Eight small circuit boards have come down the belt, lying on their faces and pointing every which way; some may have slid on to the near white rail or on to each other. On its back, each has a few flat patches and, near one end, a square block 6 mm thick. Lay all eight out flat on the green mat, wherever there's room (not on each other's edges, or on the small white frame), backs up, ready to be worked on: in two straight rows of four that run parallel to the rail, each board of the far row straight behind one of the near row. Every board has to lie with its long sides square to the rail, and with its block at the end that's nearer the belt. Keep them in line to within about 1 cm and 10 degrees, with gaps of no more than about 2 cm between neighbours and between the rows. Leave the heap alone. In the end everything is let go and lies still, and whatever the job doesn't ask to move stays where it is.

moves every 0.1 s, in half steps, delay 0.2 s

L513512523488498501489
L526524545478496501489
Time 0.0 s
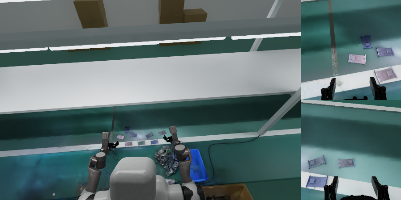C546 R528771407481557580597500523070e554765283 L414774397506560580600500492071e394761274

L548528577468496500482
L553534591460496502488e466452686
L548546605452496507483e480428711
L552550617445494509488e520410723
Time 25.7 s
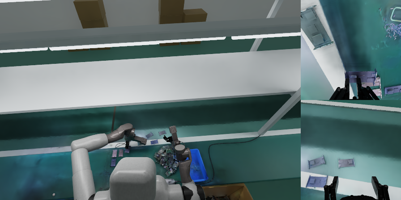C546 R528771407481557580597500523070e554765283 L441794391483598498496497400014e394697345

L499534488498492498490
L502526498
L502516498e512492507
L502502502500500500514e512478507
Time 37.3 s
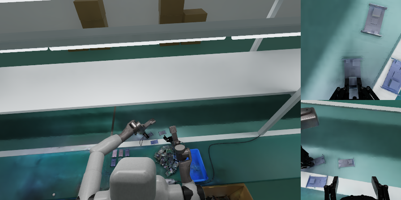C546 R528771407481557580597500523070e554765283 L484801423531593522558500418015e415716348

L502480498
L502460498
L502444502
L504458504
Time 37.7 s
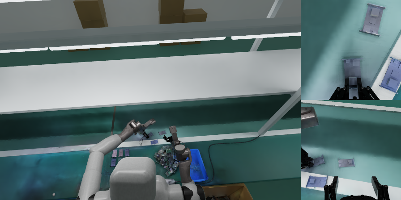C546 R528771407481557580597500523070e554765283 L484798422531593521557499418015e414714348

L504482502
L502496498
hold
hold
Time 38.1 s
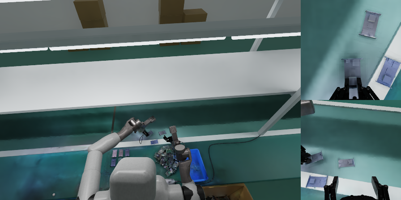C546 R528771407481557580597500523070e554765283 L484793423531593521557500418015e412712349

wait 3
L487490483500520500490
L474484466500540500490
L451484451502560502490
L441490439502572502490
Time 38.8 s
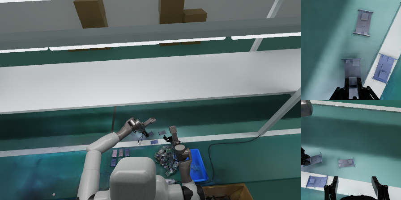C546 R528771407481557580597500523070e554765283 L483791419535592516545499411016e408708348

L432498430502578504490
L432502430502580504490
L434506428500582502490
L434506428500580502490
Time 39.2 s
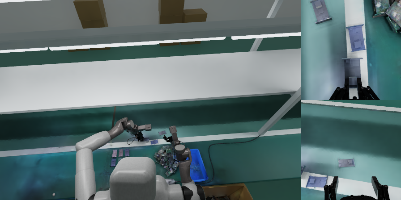C546 R528771407481557580597500523070e554765283 L472790405538593497490501401016e398700347

L434506428500580502490
L436504428500580502490
L438506428500580502490
L438506428500582502490
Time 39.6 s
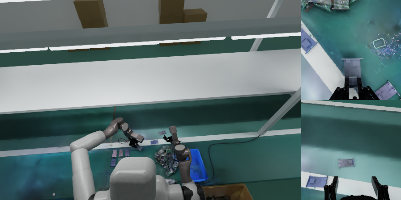C546 R528771407481557580597500523070e554765283 L459791389529593477435501424016e393696345

L442508431500578502490
L446508435498572502490
L455516445498560502490e508474502
L462524456500550500490e512474505
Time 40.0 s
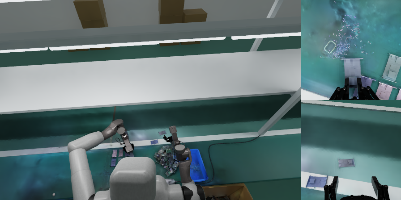C546 R528771407481557580597500523070e554765283 L447793375511593465404500471015e392694345

L473530472500530502490
L489534487498510502490
L500526494
L500518496
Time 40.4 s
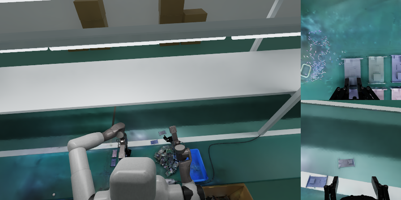C546 R528771407481557580597500523070e554765283 L442798370503593464400500493015e393692345

L500508500500502500514
L500502500500502500510
L500500498500500500508
hold
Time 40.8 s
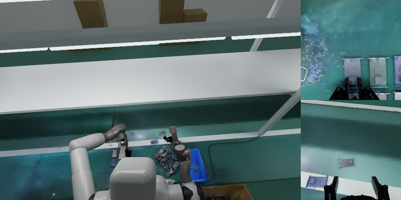C546 R528771407481557580597500523070e555765283 L442800370503593463400501493024e394694345

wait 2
R496508508488482495494 L496468500
R493518518476466493494 L494434500
R500520534469450482490 L451422515512492501500
R498522540463440476493 L411428523520484503500
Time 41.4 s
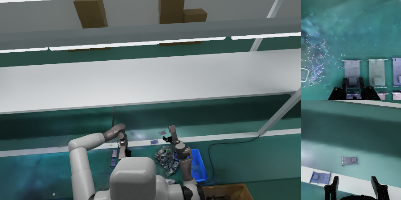C546 R526773408472564571593501536066e563760292 L441794369503593462400500493024e390690343

R509522547466438466490 L381448523524476503500e402450424
R511522549468438464493 L375466523526476503500
R509522549472436458490 L371476521524476503500
R511518553478436457493 L373478521524476503500
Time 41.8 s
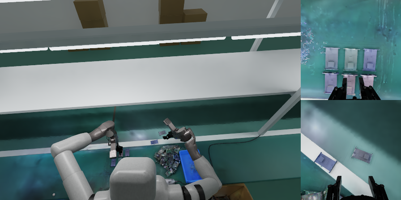C546 R522781413460585533567503574054e581740320 L419784373503598478402499480024e375682331

R505516552483434453490 L373480521524474505500
R497516550487436453493e401402615 L373480521524474505500
R489518547493436452490e387418594 L373478523524474507500e449528415
R497518548497436450493 L373478523524474507500e456532419
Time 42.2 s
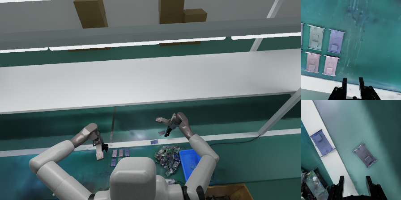C546 R522787420480598504525501597042e573719345 L393781378501600495407499464024e362682315

R494520542501440454489 L383482522522476507500
R492520538504446458493 L387484520520478509500
R494516528506458466500 L409484519518482507500
R493512520505468476500 L427486516514484505500
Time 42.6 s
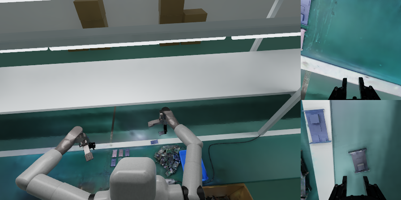C546 R522792429512599503481500598030e553710357 L368777382493599509413499450024e355686302

R497506512503482488500e478486505 L461490510508490502500
R500502504502496496500e492486504 L488492507
R506496504 L500496504
L500496504
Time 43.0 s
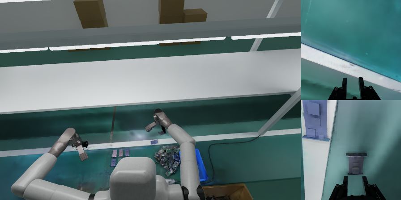C546 R521794431521598507468500595030e545708358 L359776383490598514417500444024e353687297

L500496504
L500496504
hold
hold
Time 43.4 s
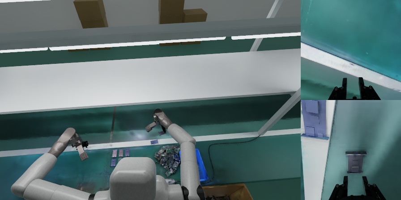C546 R521794431521597508468500595030e545708358 L359776383490598515417500444024e353687297

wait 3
R500518502
R500538502500498502500
R500544496
R500538494
R498524496
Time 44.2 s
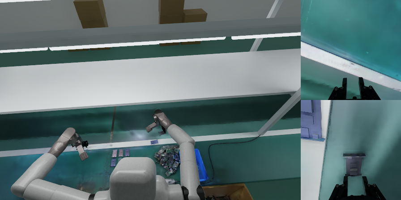C546 R521799432520598508467499594030e544710358 L359776384490598515417500444024e353687297

R498516496
R498508498498500500471e492492502
R498506498498500500471e494492502
R500500500500500500500
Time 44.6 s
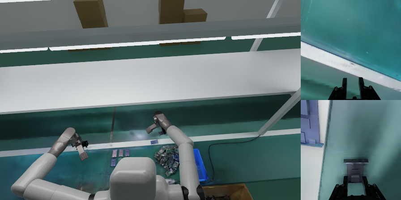C546 R521801431521598507468500595018e542711358 L359776384490598515417500444024e353687297

R500500500500500500504
hold
hold
hold
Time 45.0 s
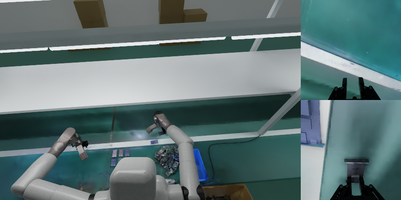C546 R521801431520598507468500595017e542710358 L359776384490598515417500444024e353687297

R500502498500500500511
R500502498500500500511
R500500500500500500507
hold
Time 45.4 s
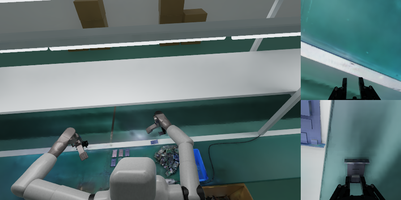C546 R521801431520598507468500595027e542710358 L359776384490598515417500444024e353687297

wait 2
R500506498
R500508498
R500508500500500500473
R500508498500500500472
R498506500500500500484
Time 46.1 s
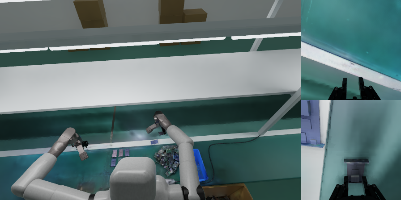C546 R521802431520598507469500595018e542710358 L359776384490598515417500444024e353687297

R498504500500500500486
R498504498500498500486
R498504498500498500486
R498494500
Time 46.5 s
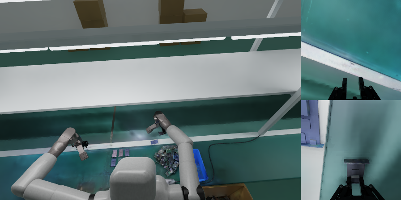C546 R521802431520598507469500595015e542710358 L359776384490598515417500444024e353687297

R498484500
R498464500
R502446504
R502460506e514464505
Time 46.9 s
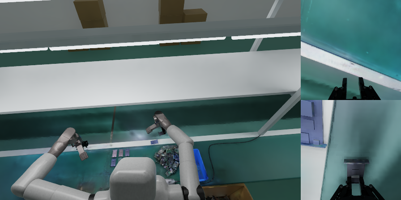C546 R521799430520598506468501595015e543709358 L359776384490598515417500444024e353687297

R500482506e504478504
R506494506
R498496504
R498496504
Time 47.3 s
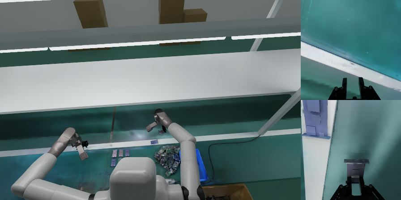C546 R521795431520598506468501595015e545705359 L359776384490598515417500444024e353687297

R498496504
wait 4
R475490485500486500490
R450482469500472500490
R419482449500456502490
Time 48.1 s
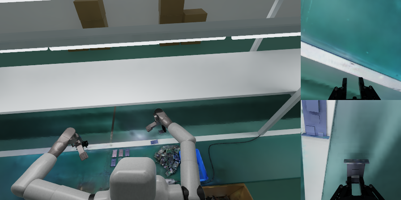C546 R520794430520598507465500594015e546704359 L359776384490598515417500444024e353687297

R405488441500446500490
R394496430500438500490e490462503
R388502430500436500490e474462505
R390500430500436498490
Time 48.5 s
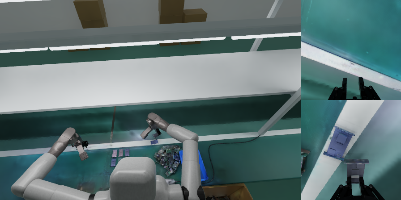C546 R501791419515598514434499576015e547699359 L359776384490598515417500444024e353687297

R388502430500438498490
R388504426500438500490
R386506426500438500490
R394508430500440500490
